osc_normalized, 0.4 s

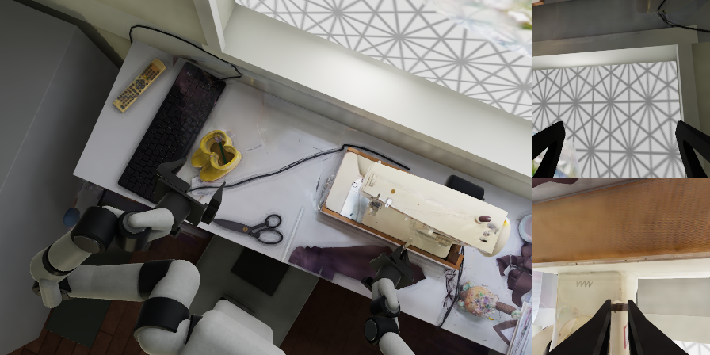R 388 -271 120, 79 -14 -59, 18 98 0, 13. L 275 245 449, 78 -1 -62, 1 100 0, 89. Camera 266 96 1349, 8 4 -100, 52 -85 1

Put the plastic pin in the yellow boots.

[-0.084, 0.301, 0.096, 0.046, 0.129, -0.040, 1.00, 0.000, 0.000, 0.000, 0.000, 0.000, 0.000, -0.98]
